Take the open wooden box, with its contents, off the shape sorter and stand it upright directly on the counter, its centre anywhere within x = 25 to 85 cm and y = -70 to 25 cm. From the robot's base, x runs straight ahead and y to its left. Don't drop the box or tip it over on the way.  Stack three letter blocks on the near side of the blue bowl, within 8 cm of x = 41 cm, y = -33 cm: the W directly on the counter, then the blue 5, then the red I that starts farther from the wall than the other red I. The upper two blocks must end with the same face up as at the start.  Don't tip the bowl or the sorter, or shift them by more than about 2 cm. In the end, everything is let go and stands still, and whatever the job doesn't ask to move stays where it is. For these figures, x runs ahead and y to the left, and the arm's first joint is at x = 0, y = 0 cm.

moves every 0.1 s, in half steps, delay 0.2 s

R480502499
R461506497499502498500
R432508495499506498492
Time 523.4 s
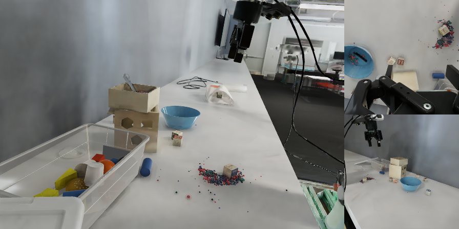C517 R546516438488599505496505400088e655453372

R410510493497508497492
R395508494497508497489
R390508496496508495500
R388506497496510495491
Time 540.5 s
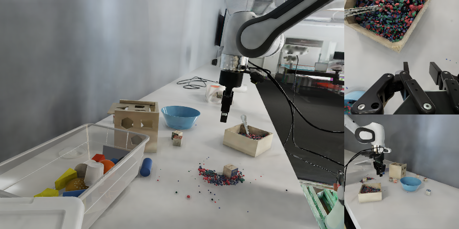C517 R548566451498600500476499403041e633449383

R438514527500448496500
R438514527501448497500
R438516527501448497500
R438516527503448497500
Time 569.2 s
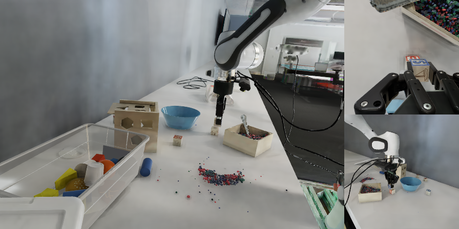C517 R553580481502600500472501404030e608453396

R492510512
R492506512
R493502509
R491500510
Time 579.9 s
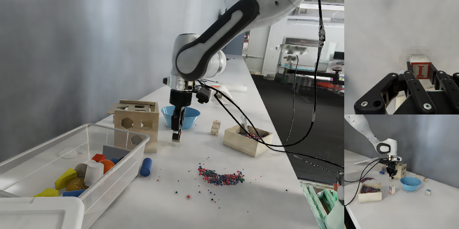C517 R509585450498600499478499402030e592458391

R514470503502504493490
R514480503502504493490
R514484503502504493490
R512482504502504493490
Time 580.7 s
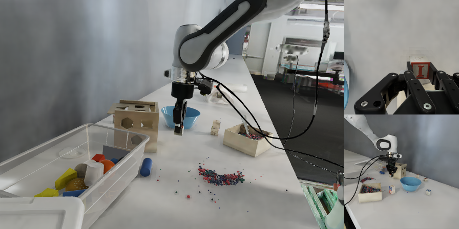C517 R510579451499600500477500403030e596456390

hold
R497504499
R498504501
R499504503
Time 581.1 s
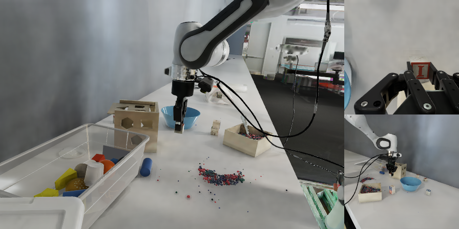C517 R510577450500600500477500403030e597456390

R501504502
R499504503
R499504503
R499504503
R499504503
R499504503
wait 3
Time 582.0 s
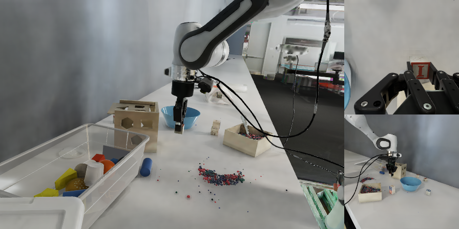C517 R510578450500600500477500403030e596456390

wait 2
R502482506
R508464510
R528458524
R550454533
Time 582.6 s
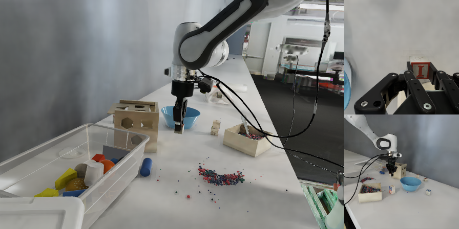C517 R510577451500600500477500403030e597456390

R570458540
R580464545497500499490
R585470541
R586474537
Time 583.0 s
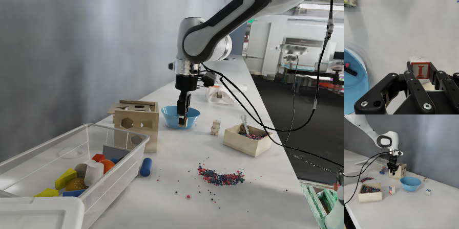C517 R515573458500600502476502403030e599455391

R585476533
R582476532496498501490
R582478532
R582478532
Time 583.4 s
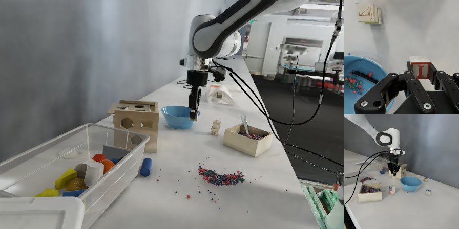C517 R525570467501600502474502403030e604453392

R582480532496498501490
R582480532
R580484532496498501490
R577488529
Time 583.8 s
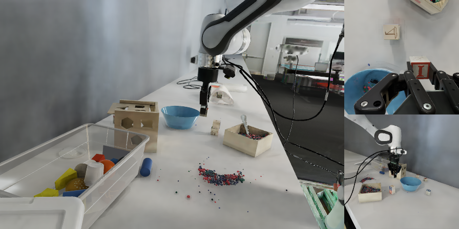C517 R536567475501600502473502404029e608452393

R559492517
R545506507497498503490
R534518500
R528524496
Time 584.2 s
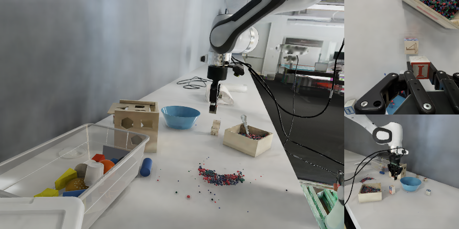C517 R546566483502600502472502404029e611452394

R519520495
R509524495498496505490
R502526493498496505490
R498528494500498504490
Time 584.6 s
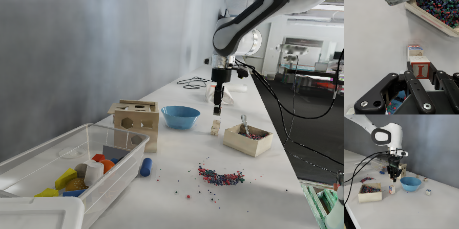C517 R550568484502600500472501404029e611452395

R495528493500498506490
R495528493498498507490
R495526491498498507490
R495524491498500507490
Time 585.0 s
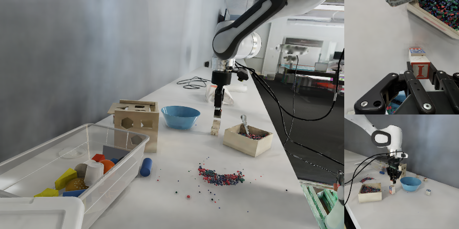C517 R551571484503600501473502404029e610453395

R495518493498500507490
R495514493498500507490
R493510494498498507490
R495506493498498507490
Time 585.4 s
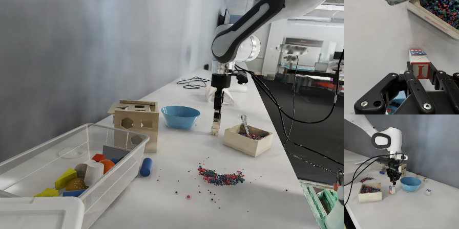C517 R551574484503600501473502404029e608453396

R495506493498498507490
R495504493498498507490
R495504493498500507490
R497502492
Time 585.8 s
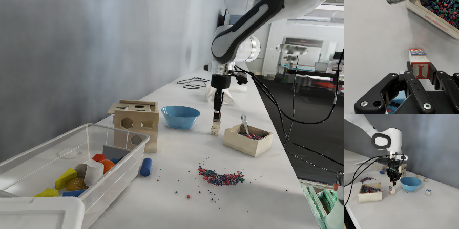C517 R551574484503600501473501404029e608453396

R498500494
R498498494
R498498494
R498498494
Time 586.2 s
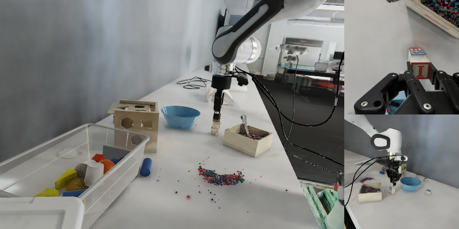C517 R550575484500600500473500404029e608453396

R500498494
R500498496
hold
hold
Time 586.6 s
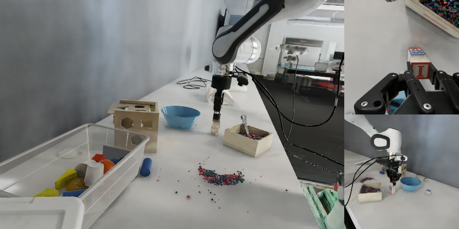C517 R550575483500600500473500404029e609453396

hold
hold
hold
R499498503500500500526
R501500502500500500526
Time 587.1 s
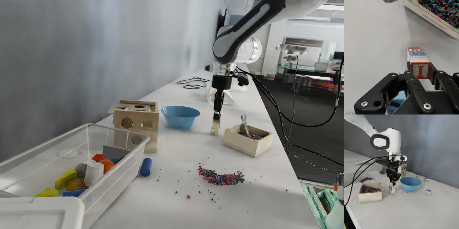C517 R550575483500600500473500404029e609453395

R501500502500500500526
R500500500500500500518
R498500501500500500510
hold
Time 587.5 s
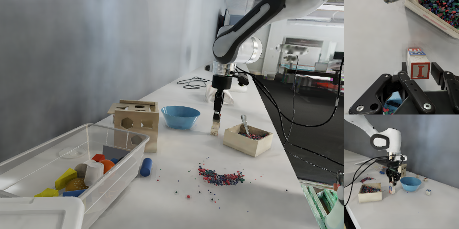C517 R550575483500600500473500404050e609453395

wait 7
R501482502
R501464502
R503436501499500498506
R508414497499500498506
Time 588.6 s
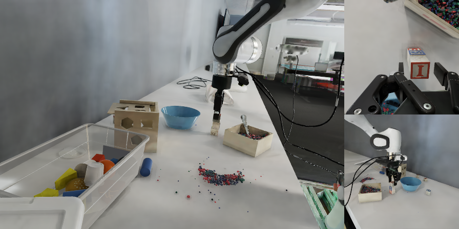C517 R550574483499600500473500404055e610453395

R517404494500500496521
R527402492500500494517
R531416491500502494524
R531430491500502494515
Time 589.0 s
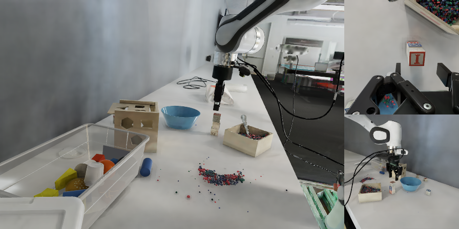C517 R549564483497600500474499403068e614451393

R526458495499502492508
R522478496501502491500
R519492499500504489500
R517500500500504489500
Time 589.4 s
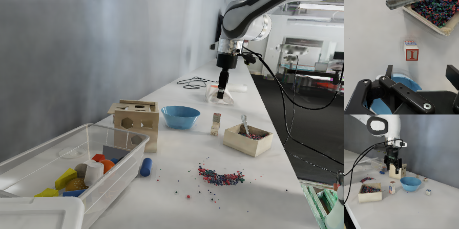C517 R551554482496600500475499403088e621450391

R515500501500504489500
R515500501500502489500
R511498502499502492500
R505498502
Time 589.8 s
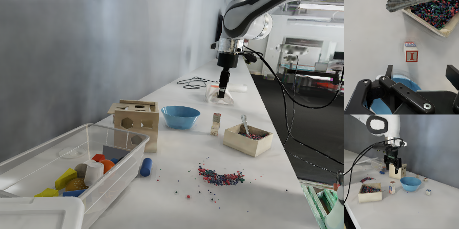C517 R552554482497600500474499403088e622450390

R501498504
R500500504
R500502504
R499504503
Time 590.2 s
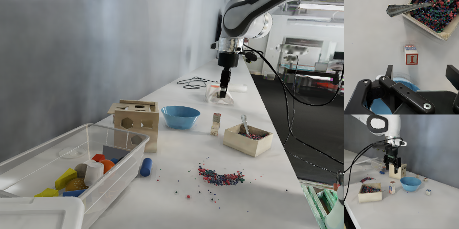C517 R553553481500600500473499404088e622450390

R499504503
hold
hold
hold
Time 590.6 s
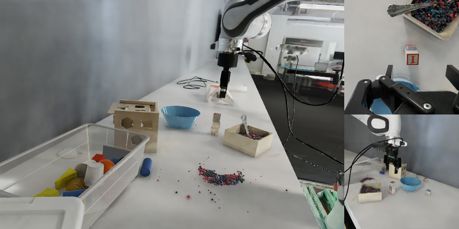C517 R553553482501600500473500404088e621450391

hold
hold
hold
hold
